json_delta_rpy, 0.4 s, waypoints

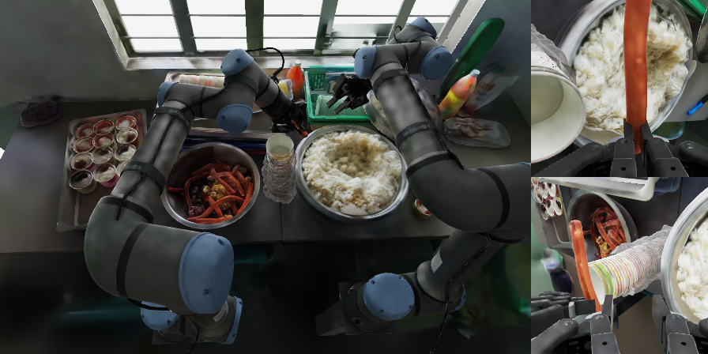R 538 -205 386, -22 68 -70, -3 -72 -70, 36. L 470 -96 363, -1 -60 -80, 33 -76 57, 8. Camera -130 47 1081, 51 -3 -86, -4 -100 1

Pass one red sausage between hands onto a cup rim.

{"right": {"position": {"x": -0.1, "y": 0.2, "z": -0.1}, "rotation": {"roll": -0.1, "pitch": 0.0, "yaw": 0.0}, "grip": 0.42}, "left": {"position": {"x": 13.5, "y": -80.2, "z": -2.7}, "rotation": {"roll": -9.2, "pitch": -2.5, "yaw": -6.4}, "grip": 0.00}}
